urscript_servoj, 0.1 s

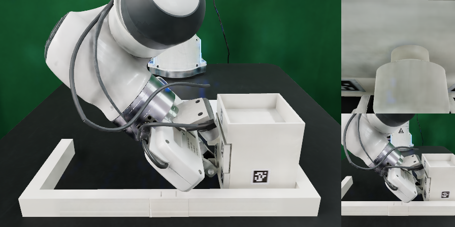R joints -8 45 1 -106 59 125 80, 588 27 32, 0 72 -69, 100 -1 -1, 18. Camera 1018 -33 296, -92 1 -39, 2 100 -2
servoj([-0.1467, 0.7842, 0.0154, -1.8447, 1.0330, 2.1840, 1.4026])
rq_move(198)

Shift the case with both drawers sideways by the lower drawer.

servoj([-0.1488, 0.7404, 0.0106, -1.8652, 1.0216, 2.1668, 1.4204])
rq_move(255)
